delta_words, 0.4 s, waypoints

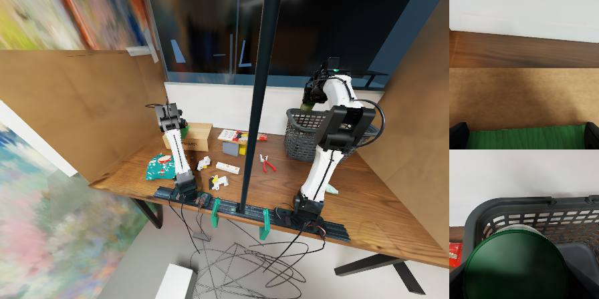R 480 233 726, 31 57 76, 95 -10 -31, 65. L -352 491 932, 8 59 80, 99 1 -11, 89. Camera 621, 0 63 78, 100 0 0

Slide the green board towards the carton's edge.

R right 52 down 52 away 13 tipnear 5 cw 8 tipleft 4 close 11 L left 5 down 16 near 26 tipnear 3 ccw 1 tipright 1 open 1
